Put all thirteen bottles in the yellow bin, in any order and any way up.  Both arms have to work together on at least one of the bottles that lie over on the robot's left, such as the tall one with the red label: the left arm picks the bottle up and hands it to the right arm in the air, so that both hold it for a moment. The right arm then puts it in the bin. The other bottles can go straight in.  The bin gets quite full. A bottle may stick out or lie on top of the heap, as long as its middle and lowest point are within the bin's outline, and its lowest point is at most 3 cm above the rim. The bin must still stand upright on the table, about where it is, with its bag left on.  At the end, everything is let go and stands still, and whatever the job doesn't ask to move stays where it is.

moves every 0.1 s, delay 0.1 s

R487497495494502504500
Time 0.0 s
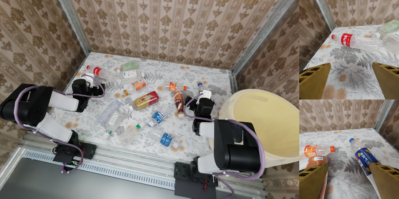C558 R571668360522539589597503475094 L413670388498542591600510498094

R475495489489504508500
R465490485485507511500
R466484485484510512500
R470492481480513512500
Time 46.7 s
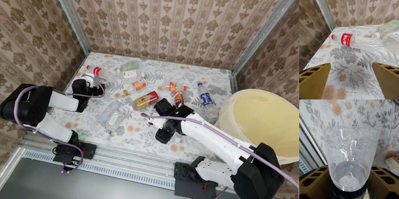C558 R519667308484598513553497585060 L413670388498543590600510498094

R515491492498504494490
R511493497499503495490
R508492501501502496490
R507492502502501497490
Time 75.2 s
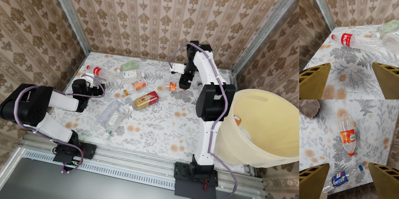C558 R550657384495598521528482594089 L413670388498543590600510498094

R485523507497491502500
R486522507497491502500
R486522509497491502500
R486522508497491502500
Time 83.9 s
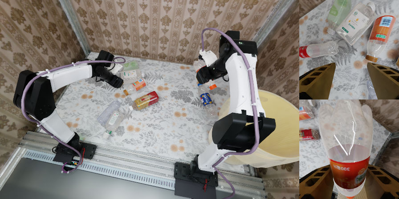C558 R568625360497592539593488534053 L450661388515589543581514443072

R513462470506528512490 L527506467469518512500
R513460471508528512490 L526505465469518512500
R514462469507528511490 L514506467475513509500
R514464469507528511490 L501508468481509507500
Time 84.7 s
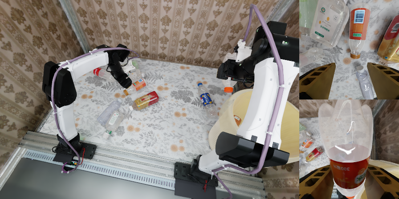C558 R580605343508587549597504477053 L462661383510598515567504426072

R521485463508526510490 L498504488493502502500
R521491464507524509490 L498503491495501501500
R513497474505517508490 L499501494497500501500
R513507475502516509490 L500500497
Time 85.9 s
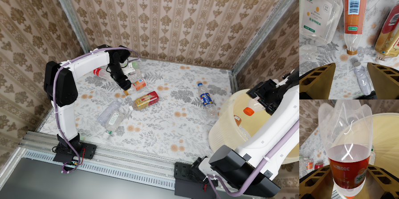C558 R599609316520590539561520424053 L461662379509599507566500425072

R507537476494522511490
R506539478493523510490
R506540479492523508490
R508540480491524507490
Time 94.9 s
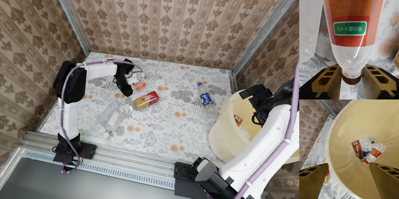C558 R591608311526586545545530416093 L464684380509599506561500421038

R459474515515492502500
R464477514514493502500 L501485498500500498490
R469478514514495501500 L502470496499501497490
R475477514514496500500 L504458496499501496490
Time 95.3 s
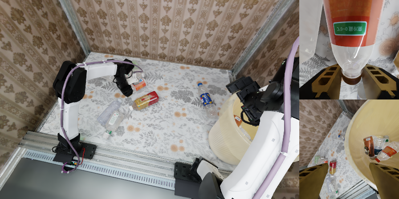C558 R578603316517581556553540425093 L464684380509599506561500421038

R473478518517495500500 L513448490497504490490
R472478520519494500500 L524440488497506483490
R481483516517496499500 L522447488497505484490
R481490518518497501500 L527449484496508480490
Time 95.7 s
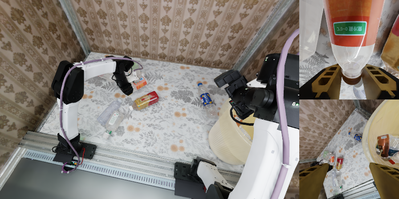C558 R567599321508574567560550438093 L467678378514599502560493420038

R479496523521495502500 L532451481495509478490
R473502527525492503500 L537449477494511474490
R473501528529491504500 L541444476494512471490
R474499530533491505500 L544442476494513470490
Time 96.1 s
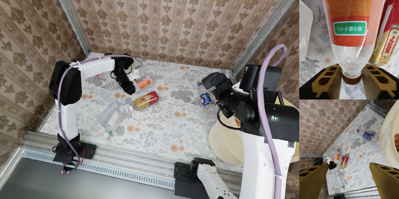C558 R558605326499565576563559450093 L474672373530595493554477419038

R473496532535490505500 L544441476495513469490
R472495532536488506500 L544442475494513468490
R471492531537487507500 L544442474494513468490
R470491529538487507500 L544441475495513467490
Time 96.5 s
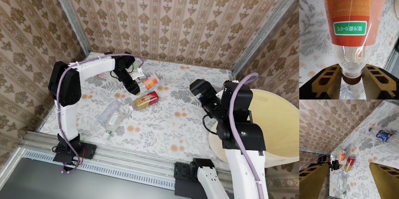C558 R550615333487547587564571471093 L484664366549585481540459418038

R468489527538486507500 L546439476496513466490
R468486525539485508500 L546438478496513465490
R469484523540485508500 L546437479496513464490
R470481519539486508500 L543439481496512465490
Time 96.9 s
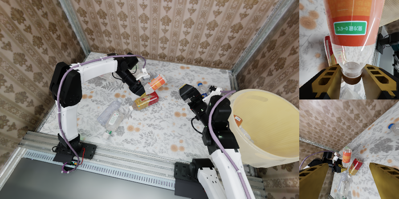C558 R541625341473525593561579496093 L495657358564569467521443420038

R471479515536487507500 L538443483497511468490
R476475510533489506500 L532449486497510472490
R484466503529492505500 L523457492498507478490
R487465499527493505500 L520461494498506481490
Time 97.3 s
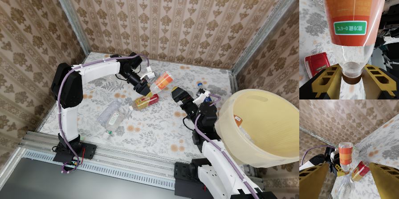C558 R533633348462507592555582517093 L504649353574552458501437422038

R488467497525494504500 L518464495498506483490
R487480497520494503500 L518466494498506483490
R489486495517494503500 L517469495498506484490
R491484494516495503500 L515472495498505486490
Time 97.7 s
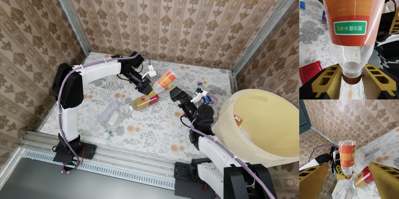C558 R530630350457492590552580531093 L508645351577544455492436424038

R491484494515495503500 L513474496498505487490
R491485493514495503500 L513474496498505487490
R491488494514495503500 L513475496498505487490
R493488492511497502500 L511476497499504488490
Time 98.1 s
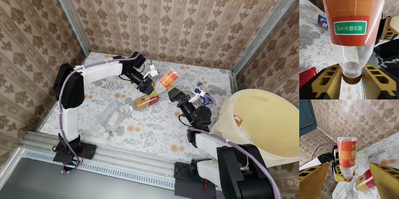C558 R528631351454485588549578539093 L511643350579538452487434426038

R495487491510498502500 L508478498500504490490
R497483490509498502500 L506480499500503491490
R499486491508499501500 L504481499500503492490
R499491493505499501500 L504481499500503492490
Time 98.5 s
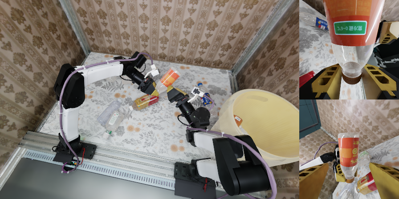C558 R527630351453480586548576544093 L512641349579536451484434426038

R499493493504499501500 L504482499500503493490
R499494494503499501500 L504483500501503494490
R499495496 L503487500501502495490
R499496497 L501493499
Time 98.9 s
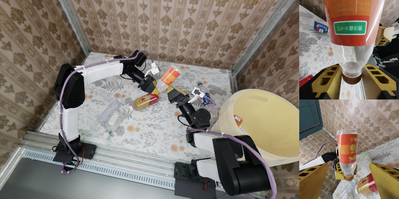C558 R527629350453478585547575546093 L513638350580532449480435427038

R499497498
R500498499
hold
hold
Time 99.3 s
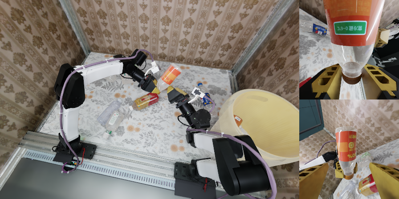C558 R527628349452476585547575547093 L513636349580530449478435427038

L499502500
L499502500
hold
L499502500
L499502500
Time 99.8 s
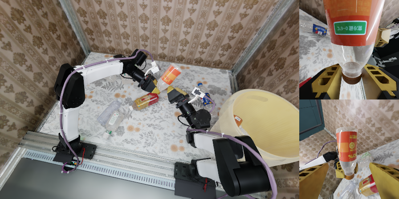C558 R527627349452476584547575548093 L513636349580530449477436427038

L499502500
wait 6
R491496512501501498500
R483491523502501496500
R481489527502502495500
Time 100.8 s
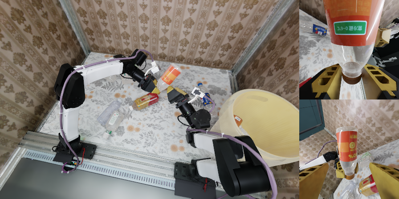C558 R525627349451475584546574549093 L513636349580530449477436427038

R483491537501504496500
R485497542498505497500
R489502536497505497500
R495504526497505498500
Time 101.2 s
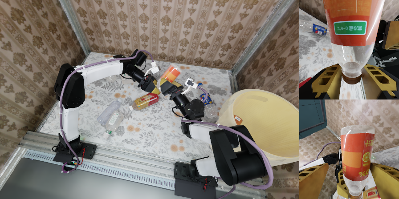C558 R518621357449473582546571553093 L513637349580530448477436427038

R499506517498505498500
R500506515498504498500
R500506513498504498500
R500504511498504498500
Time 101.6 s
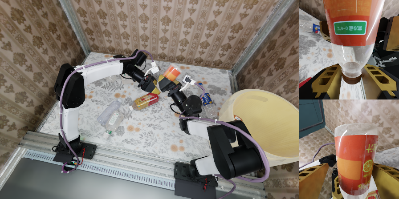C558 R517622360449475582548571551093 L513637349580530448477436427038

R500504511499504498500
R500504510499503499460
R500502510499503499460
R500503508499503499460
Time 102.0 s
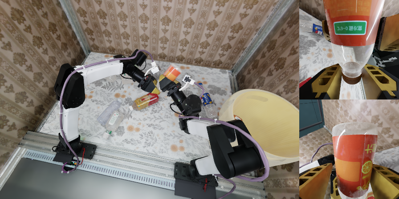C558 R517622362451476584549572549066 L513637349580530448477436427038

R498499504501500499460
R498499503501500499460
R499499502501500499460
R500499501501501499460 L502500498
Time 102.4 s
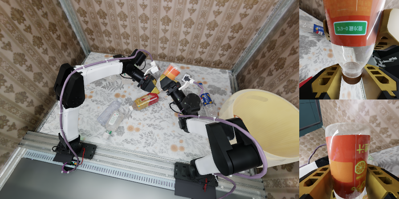C558 R517623363451477584549572548055 L513637350581530449477436427038

L502500498
L502500498
L502500498500500501524
L502500498500500501524
L502500498500500501521
R502501499
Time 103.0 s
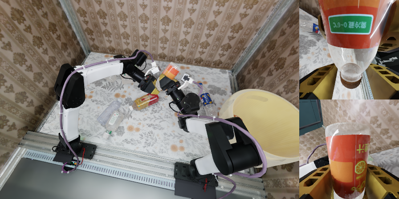C558 R517622363452476584551570549055 L513637349580531448477436427060

R502502499 L498498504
R502502499 L497498505
R501502498 L486494512
R501502498 L475489518
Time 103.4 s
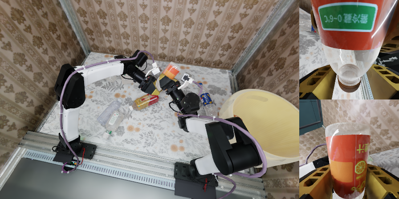C558 R517622363452476584552570549055 L514637348579531448478435427061

R501502498 L465484525
R501502499 L470485523501501497500
R510504486498500500490 L470489516499502497500
R518506474497500499490 L471491511497504498500
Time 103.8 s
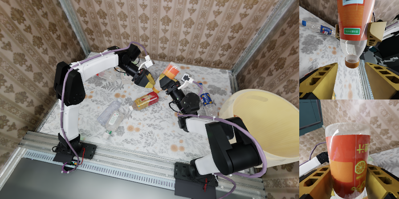C558 R517623363452476584551571549055 L505633356581534452481437424061

R527498469492503496490 L468490509498501499500
R532485470490504494490 L465489510500497500500
R527483476488504493490 L467491506501495502500
R526495481482504491490 L465490504505491504500
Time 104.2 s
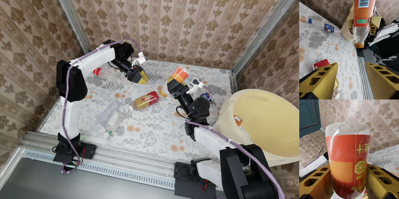C558 R527617354458479588555572543055 L496633361581535452484436425061

R525505488475504489490 L461486503509487507500
R528501487473504487490 L460484505512484508500
R529495483474504487490 L464485512514483507500
R521500483477502489490 L473491513512486506500
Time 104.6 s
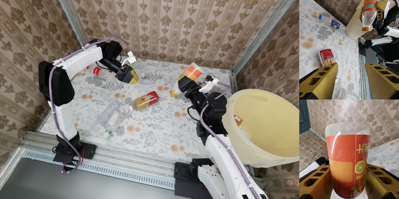C558 R538611350466497594563573525055 L484631361582544464498438421061

R521504481476501490490 L475497514511485507500
R523504479475501490490 L473499514511484507500
R521498480479500491490 L474497513510485506500
R520493478480499491490 L473492514512484506500
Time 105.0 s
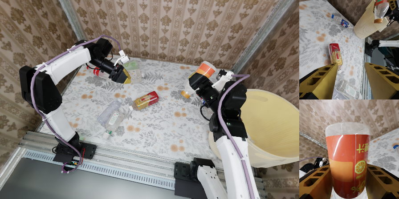C558 R549607347475519595571570505055 L476631362582553479515444418061

R521497478478499491490 L473492515513483506500
R520497479480499492490 L474495513511484506500
R521497478480499493490 L473494514512484506500
R521499476478498493490 L472494516513483506500
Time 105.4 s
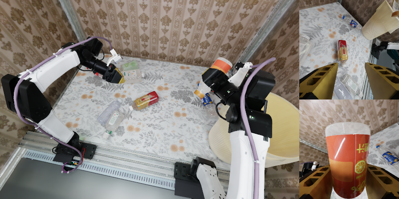C558 R559601342483536592576564489055 L468630364580560495531452418061

R520497476480498494490 L473495515512484505500
R520494474481498494490 L473493515513483505500
R521498471481498494490 L472492516513483506500
R521499473481498495490 L473493515513484506500
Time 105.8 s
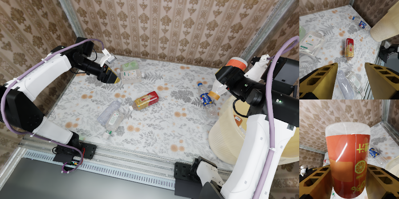C558 R571597337493554584579554473055 L460631365575565511546460421061

R522503472482498495490 L472492516513483506500
R522505471482497495490 L471493516514482506500
R523507471483498496490 L471493516514482506500
R523512471483498495490 L470491517514482506500
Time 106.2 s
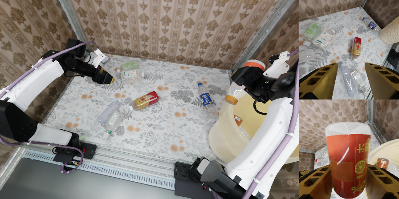C558 R583596330501567575581543460055 L452631366567569526560470426061

R523518470484498494490 L470490518514482506500
R524521470484498493490 L470490518514482506500
R522526471485499493490 L469491517515482506500
R520529473486499494490 L469490517515482506500
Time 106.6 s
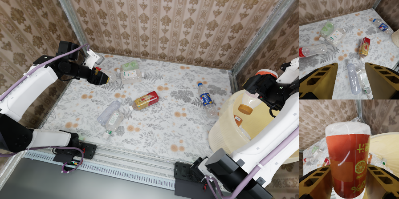C558 R593600322508577564582532452055 L444631367557571541572479434061

R518534473487500494490 L468489517515481506500
R514540474487501495490 L468487518515481507500
R510538477489501493490 L468487518516481507500
R510534481491501491490 L467487518516481507500
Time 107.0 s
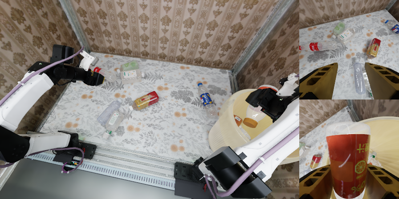C558 R599613314511586550581522445055 L436631368545571554583489445061

R510534485491502489490 L475487517514485505500
R511536489491503489490 L482486516512490503500
R510538492491503490490 L489485514510493501500
R509537495491503490490 L492486512509495500500
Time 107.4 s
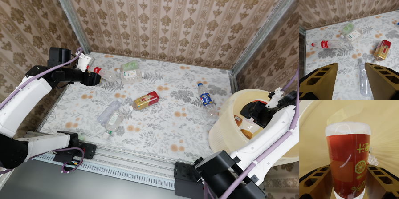C558 R601627308517590539580511441055 L431631370536570562588496453061

R509538497491504490490 L493487511509496500500
R509538498491505490490 L494487511509496500500
R509538498491506490490 L495488509508497500500
R509538498492507490490 L497490507506498500500
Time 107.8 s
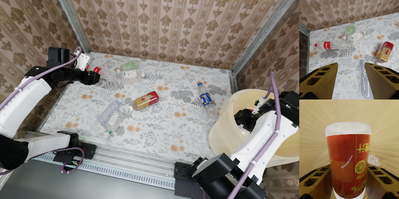C558 R601641307522594527579499439055 L430630371534568565590498455061

R509537498492507489490 L498494505503499500500
R508531499496506491490 L499498502
R508525500499504492490
R508516501501503494490
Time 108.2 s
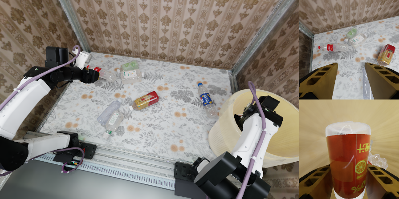C558 R602655306528594517577488437055 L429628373533565568590500457061

R505511501502501496490
R501508501501500498518
R500507500500500499518
R499507499499500500516
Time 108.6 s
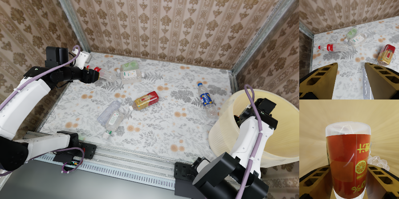C558 R603657306533593518575486435063 L429628373533565568590500457061

R498507499
R498507499
R498507499
R498491498500501501500
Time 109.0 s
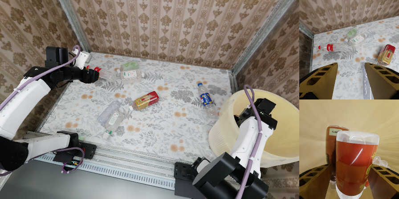C558 R604657306533593518575486435071 L429628373533565568590500457061

R498476497
R497465497500502501500
R496455494502504502500
R492457490502506504500
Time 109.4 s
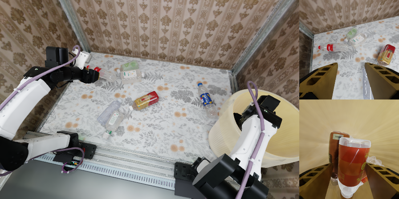C558 R604651307535591520574486435071 L429628373533565568590500457061

R489464487501506507500
R488477487500505507500
R487481489501504508500
R487485490501504508500
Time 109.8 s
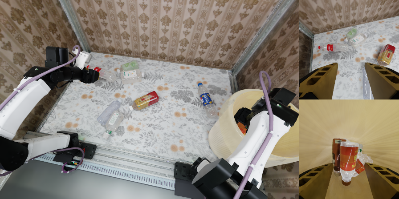C558 R605639306537591521571487430071 L429628373533565568590500457061

R489482492502504507500
R490483494502503506500
R490486494501502506500
R490489495501502506500
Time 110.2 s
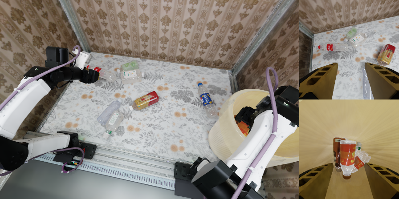C558 R604634304536591521568490427071 L429628373533566568590500457061

R491490495501502506500
R491490496501502506500 L501498501
R492489496502502506500
R492491497501501505500
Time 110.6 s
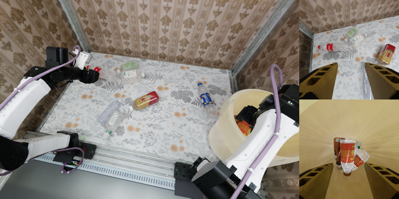C558 R603631303535591521567491426071 L429628373533566568590500457061

R492495497501500505500
R492497498501500505500
R493498498501500505500
R493498498500500504500
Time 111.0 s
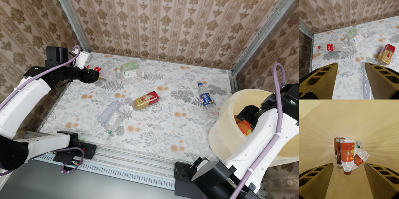C558 R603630303535591521566492425071 L429628373533566568590500457061

R494497499500500504500
R495498499500500504500
R496499500
R497500499
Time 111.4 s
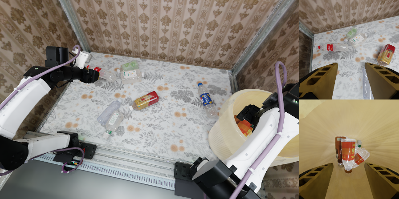C558 R602630303532592521566494425071 L429628373533566568590500457061

hold
hold
hold
hold
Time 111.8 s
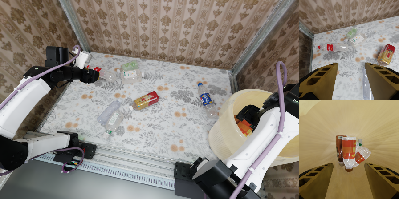C558 R601630303531593521566495425071 L429628373533566568590500457061

hold
R500480501506501501523
R499460502511502502522
R491445507515501503512
R480445511515499504500
